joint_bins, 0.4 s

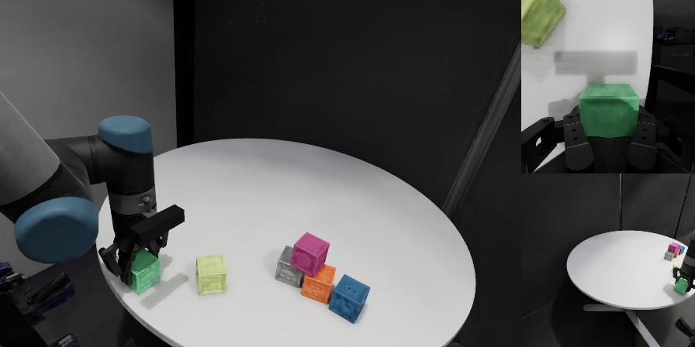R joints -204 -77 142 -155 -90 66, 384 -26 32, 0 0 -100, -100 0 0, 47. Camera 115 -449 515, 75 47 -47, 58 -81 10

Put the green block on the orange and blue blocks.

124 111 118 155 128 124 21
